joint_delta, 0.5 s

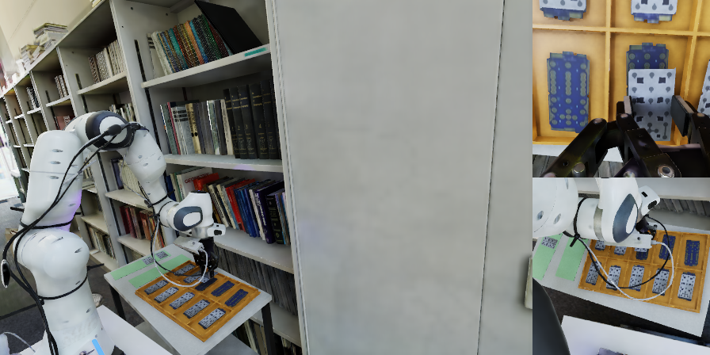R joints -3 20 -2 -141 6 156 -4, 451 -37 16, -10 1 -100, 8 100 1, 42. Camera -245 -837 643, 81 53 -25, 52 -84 -12

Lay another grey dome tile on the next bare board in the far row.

R501502499500493507512488
